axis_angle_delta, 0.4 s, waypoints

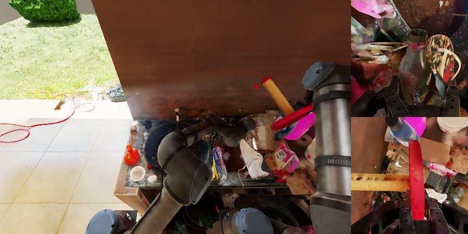R 389 -580 453, 25 -2 -97, -91 -34 -23, 23. L 526 -303 28, 31 31 -90, 65 62 44, 70. Camera -42 -2 911, 66 1 -75, 0 -100 -1

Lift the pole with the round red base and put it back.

right gripper: 0.0
left position: 0.1 0.4 -1.1; rotation: 0.84 0.54 0.02 0.5; gripper: 7.0
